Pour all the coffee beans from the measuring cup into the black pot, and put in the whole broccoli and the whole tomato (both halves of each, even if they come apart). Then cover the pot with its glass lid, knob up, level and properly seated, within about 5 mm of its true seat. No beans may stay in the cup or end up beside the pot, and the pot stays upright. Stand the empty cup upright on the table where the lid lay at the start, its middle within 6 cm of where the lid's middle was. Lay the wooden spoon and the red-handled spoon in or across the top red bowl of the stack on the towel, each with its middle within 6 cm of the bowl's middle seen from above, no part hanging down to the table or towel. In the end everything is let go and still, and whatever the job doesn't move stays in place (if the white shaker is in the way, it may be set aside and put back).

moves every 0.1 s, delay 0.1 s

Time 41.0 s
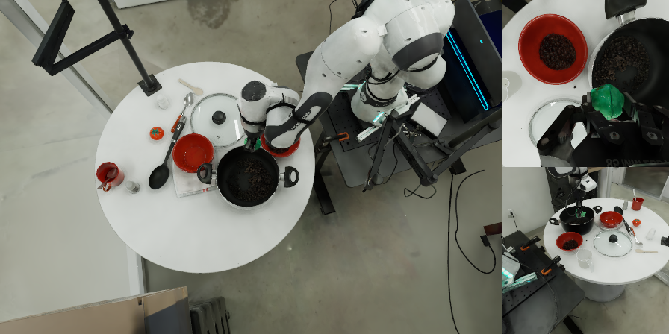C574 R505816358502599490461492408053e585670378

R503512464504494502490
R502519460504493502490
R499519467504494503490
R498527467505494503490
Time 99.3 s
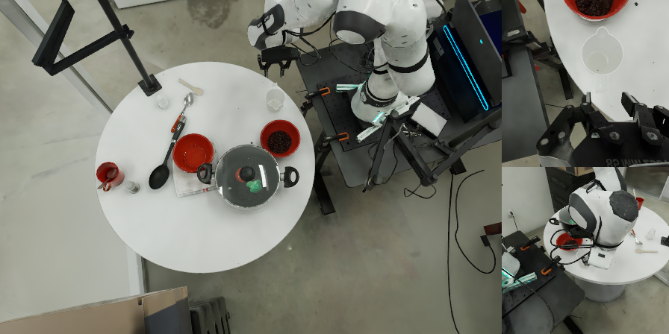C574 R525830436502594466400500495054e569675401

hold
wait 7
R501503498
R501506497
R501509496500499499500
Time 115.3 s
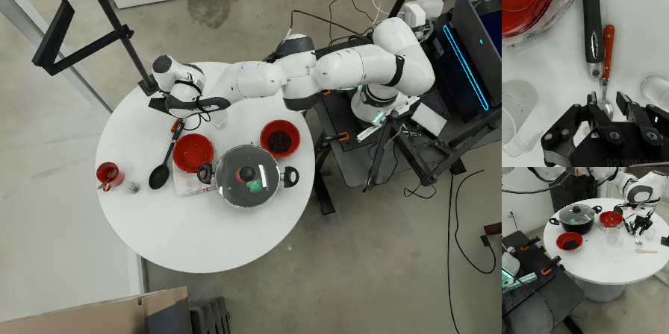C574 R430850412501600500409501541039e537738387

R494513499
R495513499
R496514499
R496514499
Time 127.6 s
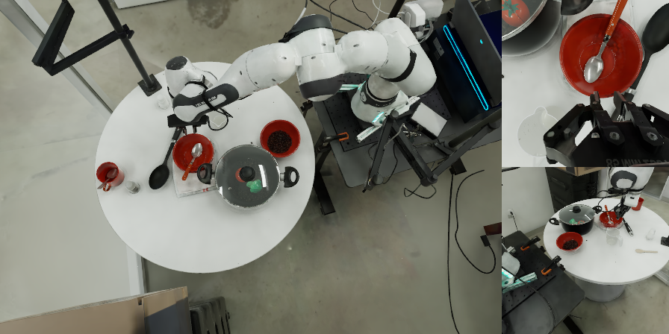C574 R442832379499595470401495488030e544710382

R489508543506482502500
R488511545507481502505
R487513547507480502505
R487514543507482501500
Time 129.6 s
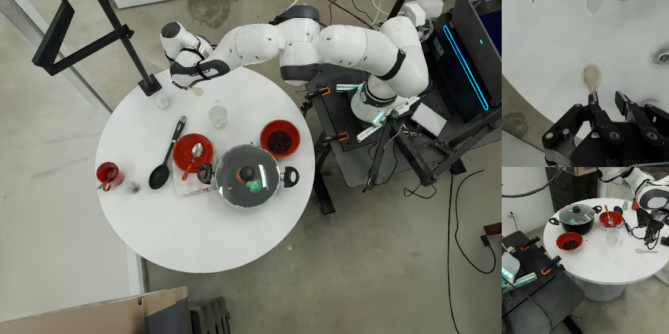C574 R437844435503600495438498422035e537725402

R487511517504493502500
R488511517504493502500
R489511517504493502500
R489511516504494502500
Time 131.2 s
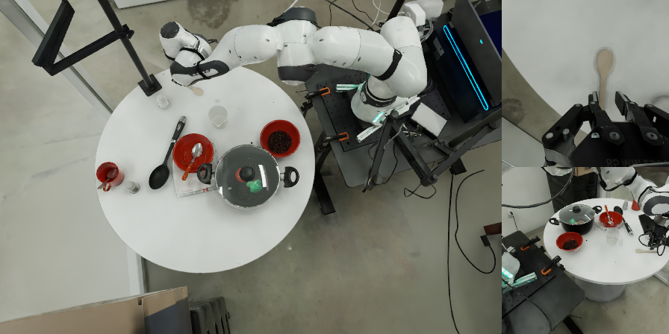C574 R433848442501600500445500416035e536732406

R502499499
R503500499
R503500499
R503500500
R503499500
R503499500
R503499499
R503499499
R503499499
R503499499
R502499499
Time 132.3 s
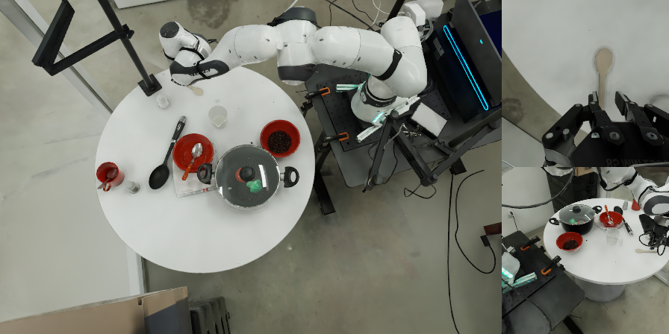C574 R433848442501600500445500416035e536732406

R501498499
R501498499
R501497499
R501498499
hold
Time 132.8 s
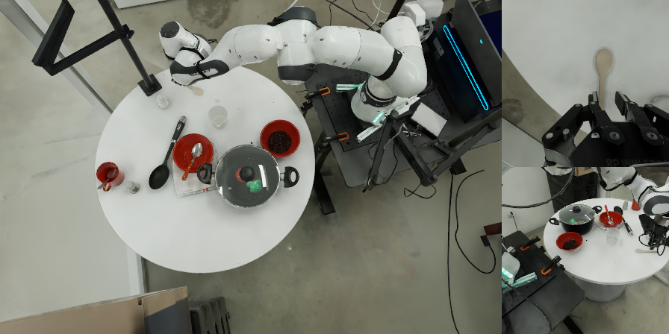C574 R434847442501600499445500416035e536732406

hold
hold
hold
hold
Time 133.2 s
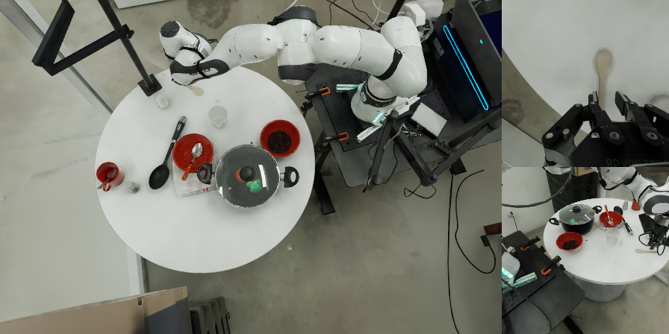C574 R434847442501600499445500416035e536731406

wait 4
R499503501
R498506501
R498509501
R497511501
R497514501501499500500
R496516501
R495517502
R493517502
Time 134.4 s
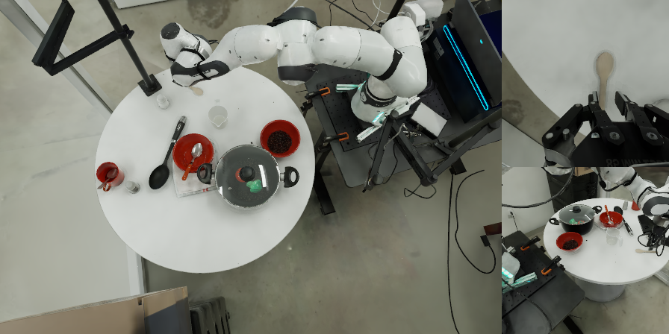C574 R435849441502600499446501416035e536732406

R491515502
R489515502
R489516502
R489517502
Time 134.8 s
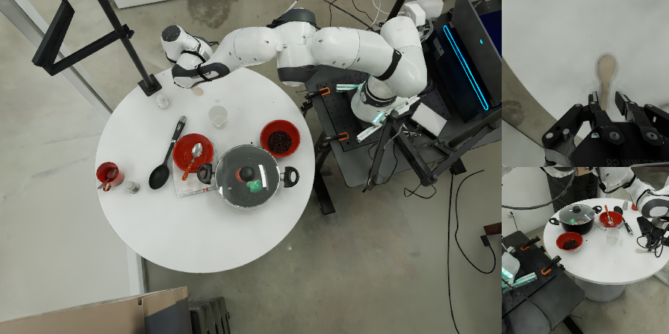C574 R436852441503600500446501416035e536734406

R489516503
R488515503
R488515503
R488514504
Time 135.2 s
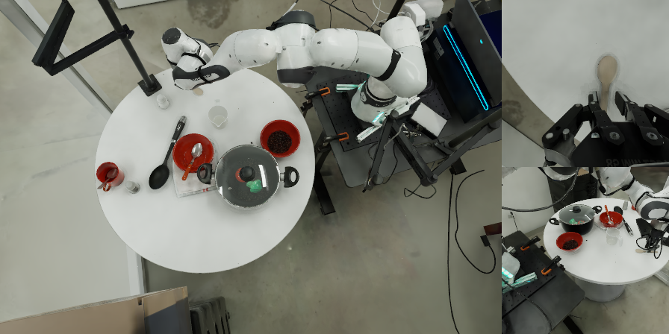C574 R436854441503600500447502415035e536736406

R489514504
R489514504
R489514503
R489512503
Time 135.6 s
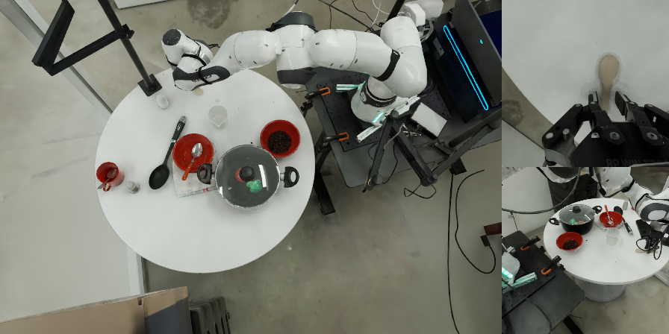C574 R435856441503600501447502415035e535737406

R489510503
R489508503499501503500
R489508502499501503500
R489506502
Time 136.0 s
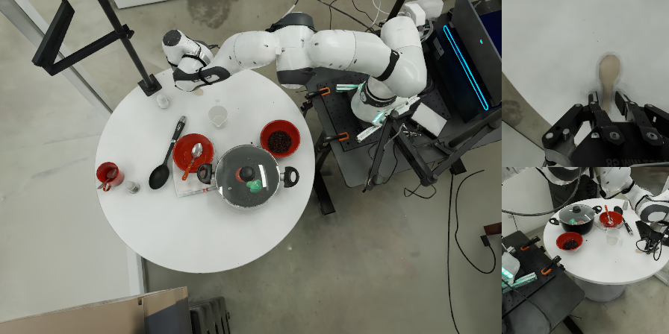C574 R435857442503600500447501415035e535739407

R490505501
R500500500500500500500
R500500500
hold
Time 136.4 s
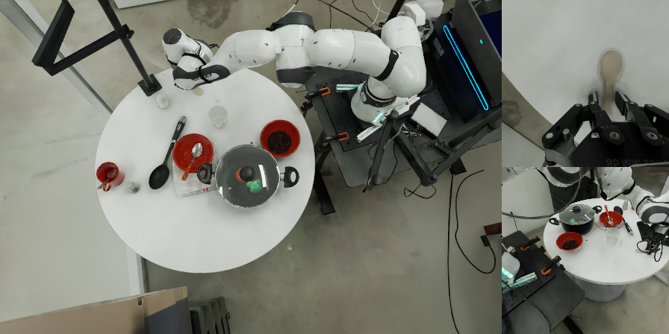C574 R434858442502600499446501416035e535740408

hold
R501499499500500500494
R501499499500500500494
R501499499500500500467
R501499499500500500472
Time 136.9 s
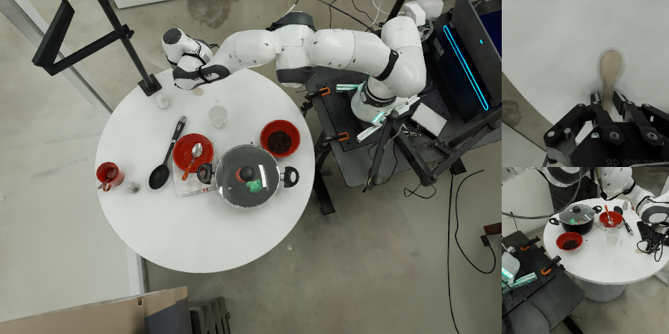C574 R434857442502600499446500416027e535740408

R502499499500500500474
R502500499500500499485
R502500498500500500488
R502500498500500500488
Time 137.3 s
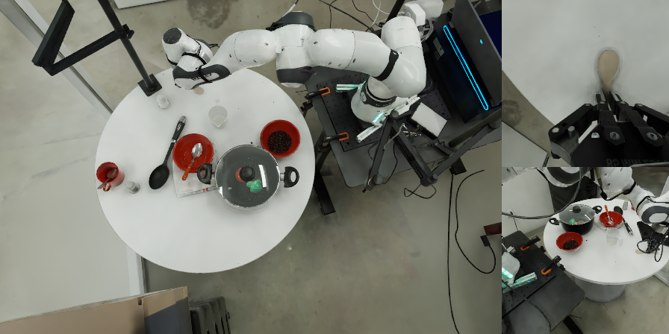C574 R434857443502600500446501416012e535739408

R502500498500500500488
R502500498
R502500498
R502500498
R502500498
R502484495
R502469492
R504454475
R505440459
R507440450
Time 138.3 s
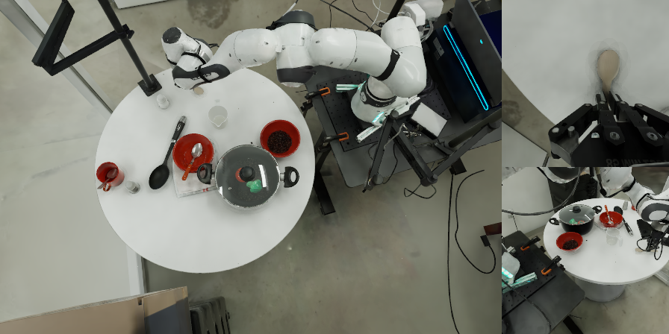C574 R434854440502600499447500416012e536736406

R511446448
R514455453
R514467470
R513470473
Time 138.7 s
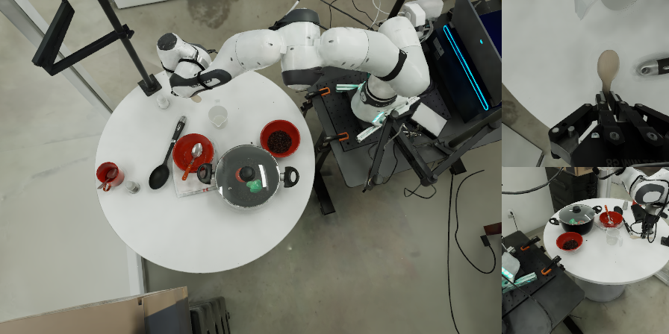C574 R435841424502600498448500415012e537723397

R511470473
R510468467
R507470473
R507471469
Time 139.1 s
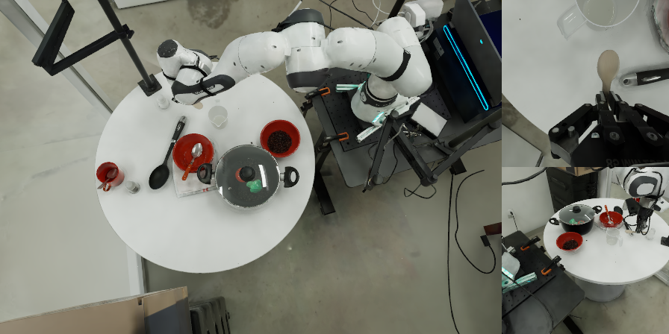C574 R437837414502600498447500415012e540717392

R507473466
R508473462
R507476471
R507479468
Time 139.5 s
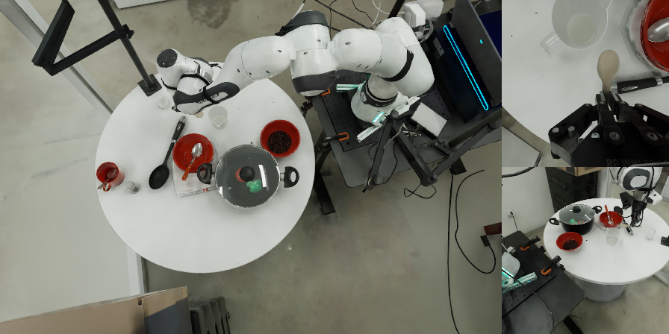C574 R439833403503600498447500415012e542713387

R507481467
R507482462
R505483470
R505485467
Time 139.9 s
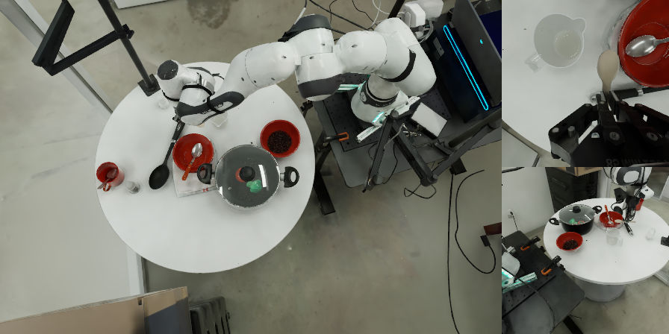C574 R440831392503600499447501415012e544710382

R505488465
R505490461
R504490469
R503493467
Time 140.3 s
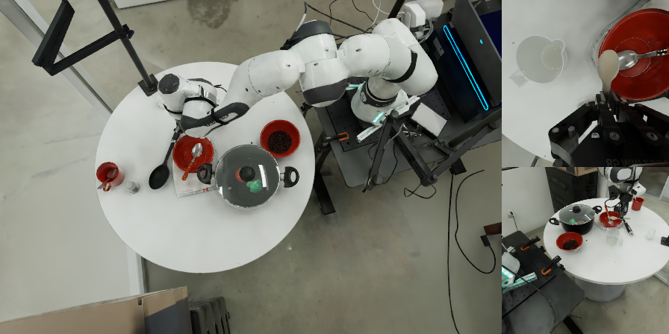C574 R442831380503600499447501415012e546710377

R503496465
R502498463
R501505466
R500511472
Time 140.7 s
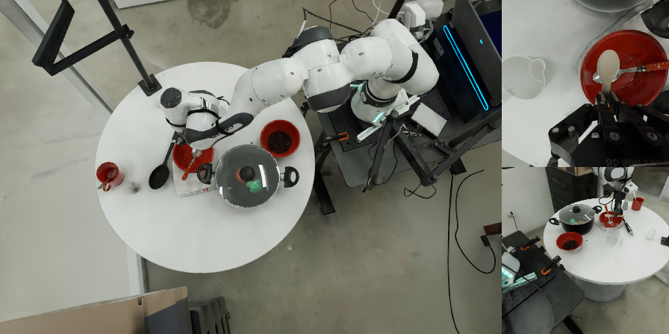C574 R444832369503600499447501415012e547710373

R497510484
R494512491
R492511495
R491509495
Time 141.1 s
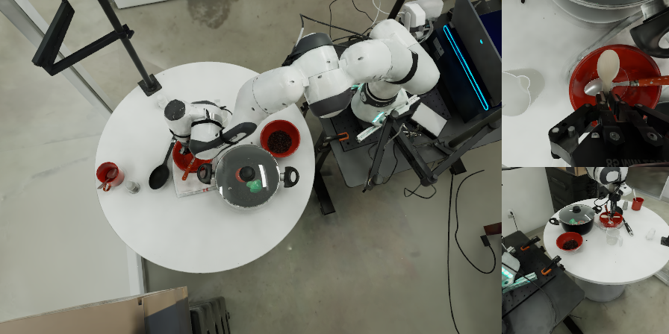C574 R447838363504600499447501415012e548712370

R489505495
R488504495
R487503496
R487503496
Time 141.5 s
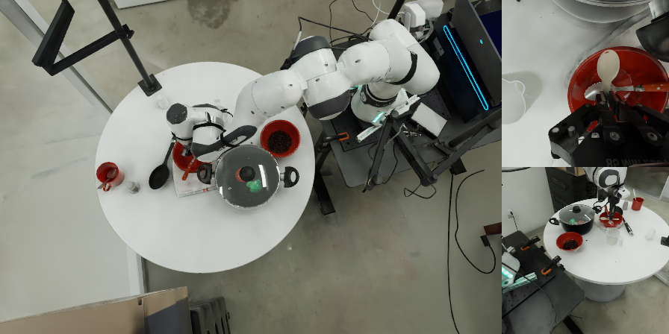C574 R447842363504600500447502415012e547715370

R487503496
R488504496
R488503496
R489501496
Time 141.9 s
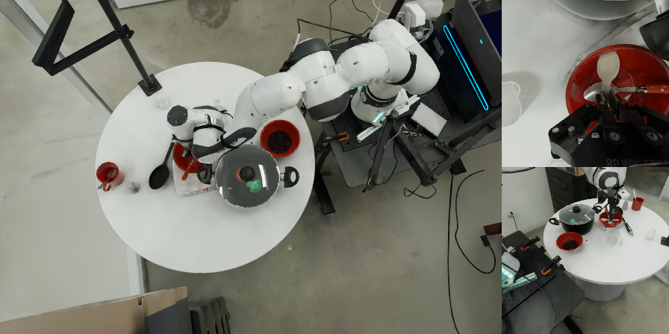C574 R447844363503600501447502415012e547716369

R489499496
R489497496
R489496496
R490496496
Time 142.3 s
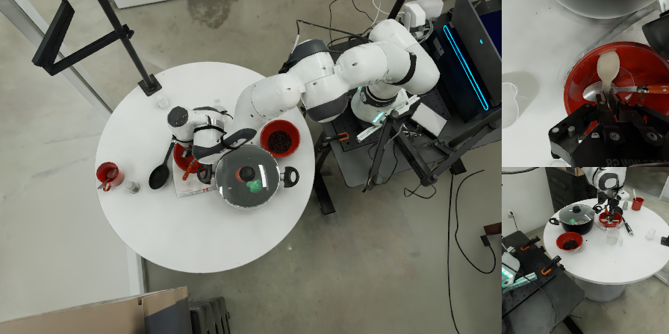C574 R447845363503600501447503415012e546717369

R491496496
R493497497
R496498498
hold
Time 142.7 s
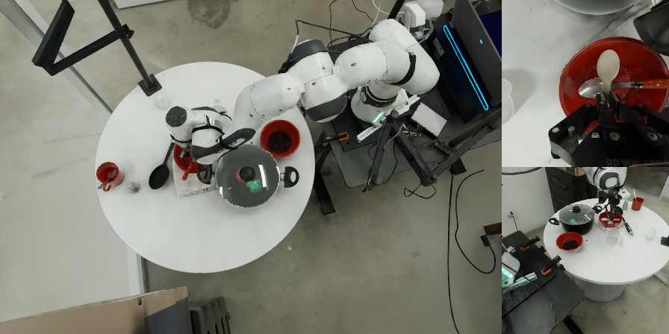C574 R444844362501600500447501415012e546718369

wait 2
R502500500
R502499500
R502499500
hold
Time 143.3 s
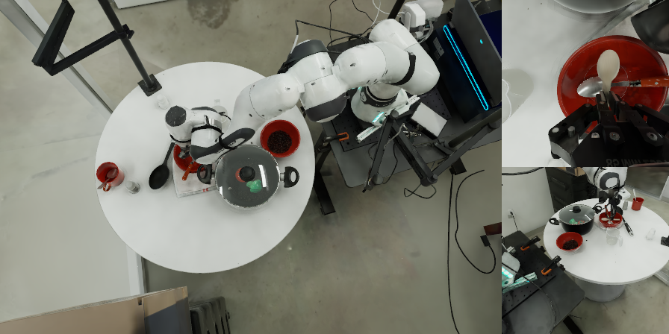C574 R444844362501600500446500416012e546718370

hold
hold
hold
R500499501500500499514
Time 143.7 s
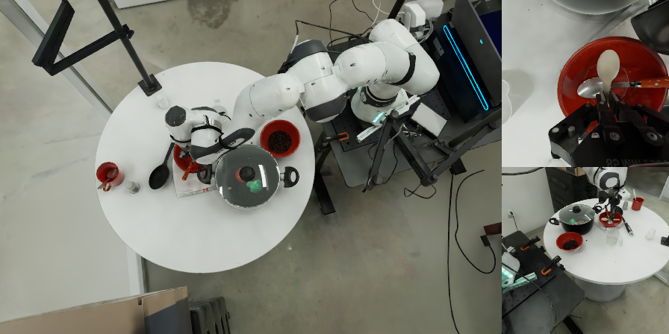C574 R444844362502600500446501416012e546718370

R500499501500500499514
R500499501500500500514
R499500501500500500505
hold
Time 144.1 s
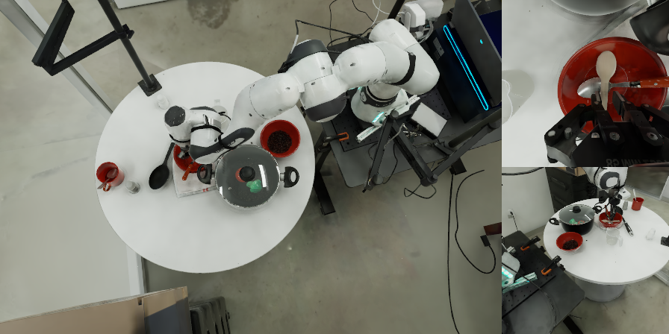C574 R444844362502600499446501416026e546718370

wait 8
R500485500
R500471500
R501449501500499500520
R503431501500499500520
R506422501501499500540
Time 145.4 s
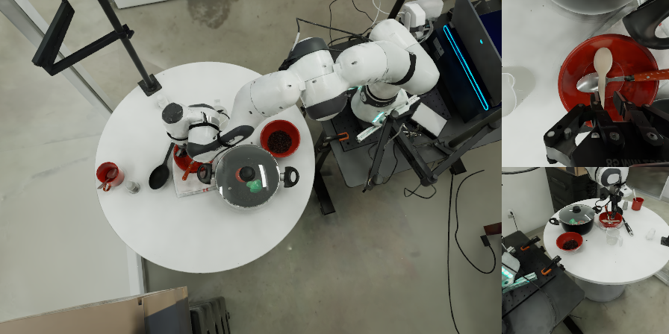C574 R442838362502600499446500416034e546716370

R510420501502499499535
R515433502502499499540
R517448503502500499531
R517470504502501499521
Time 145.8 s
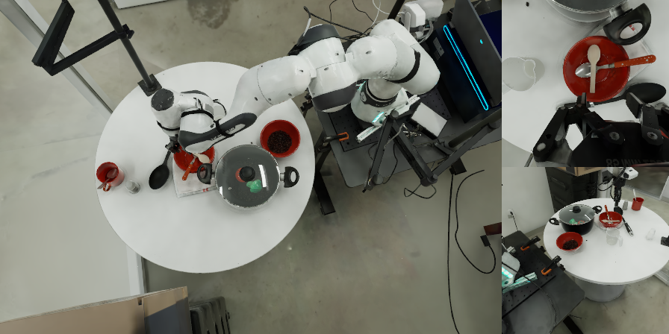C574 R440816361501600497447498415072e550706372

R516486505503501499511
R515496505503501499500
R514500505504501499500
R513499504503501499500
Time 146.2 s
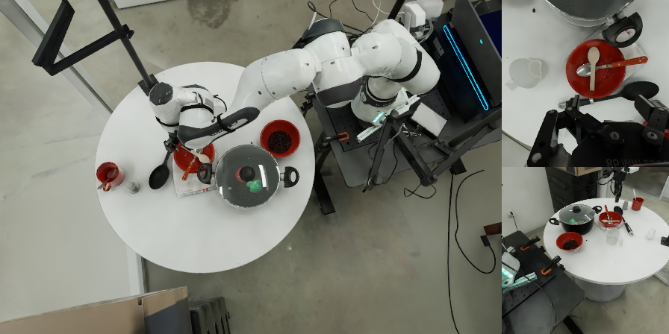C574 R441811361502600497447498415088e552701372

R511498503503501500500
R510497502
R507496502
R503497502
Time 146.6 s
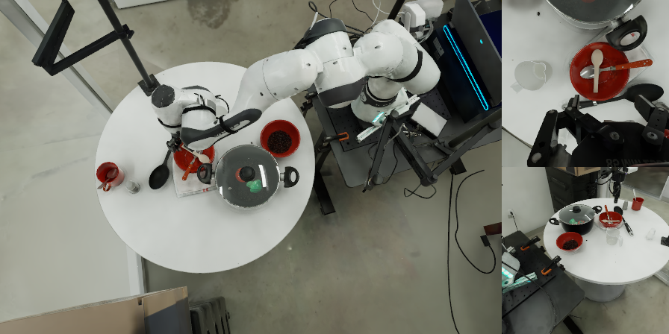C574 R444811361503600499447501415088e553700372

R500499502
R498501502
R498502501
R497502499
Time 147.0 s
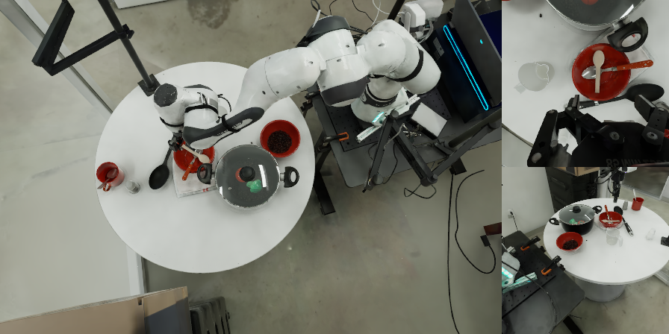C574 R445810362502600500446501416088e554698372

R498501499
R498501498
R498501498
R498501498
R498501499
R498501499
R498501499
R498501499
R498501499
R498501499
R498501500
R498501500
R498501500
R498501500
R498501501
